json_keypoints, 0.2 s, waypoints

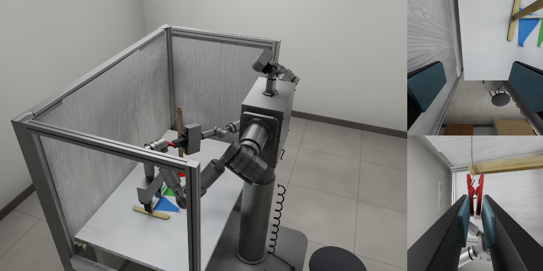R 426 90 433, 47 87 15, -2 18 -98, 14. L 388 410 337, 0 0 -100, 0 -100 0, 82. Camera -249 1392 1484, 31 -77 -56, -93 -37 0
{"right": {"points": [370.1, -14.1, 415.1, 426.6, 87.2, 450.2, 425.9, 93.5, 416.6]}, "left": {"points": [387.7, 410.2, 457.0, 387.8, 358.8, 337.2, 387.4, 460.8, 336.9]}}

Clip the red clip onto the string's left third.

{"right": {"points": [401.9, -15.7, 416.8, 458.2, 86.0, 450.2, 458.0, 91.3, 421.5]}, "left": {"points": [387.9, 410.0, 457.4, 388.1, 358.5, 337.6, 387.6, 460.5, 337.1]}}
